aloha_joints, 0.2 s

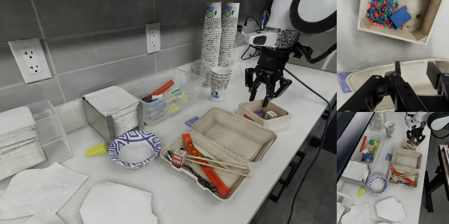R joints 0 -11 -17 -143 1 133 -85, 433 -117 132, 2 8 -100, -92 39 1, 44. Camera 393 495 431, 45 -71 -54, -84 -54 1
[0.008, -0.197, -0.302, -2.503, 0.022, 2.323, -1.479, 0.50]

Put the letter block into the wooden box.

[0.067, -0.121, -0.274, -2.438, 0.097, 2.319, -1.534, 0.49]
